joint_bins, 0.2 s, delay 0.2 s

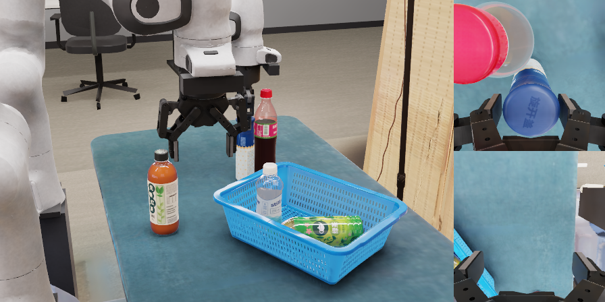R joints 0 -40 -1 -153 0 112 44, 328 -249 302, -1 2 -100, -100 -1 1, 85. L joints -3 8 4 -127 -1 136 -37, 543 257 168, 0 -1 -100, -11 -99 1, 54. Camera 153 -1136 684, 22 90 -38, 97 -24 0

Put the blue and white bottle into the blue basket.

128 128 128 128 128 128 128 255 128 120 128 132 129 117 127 13
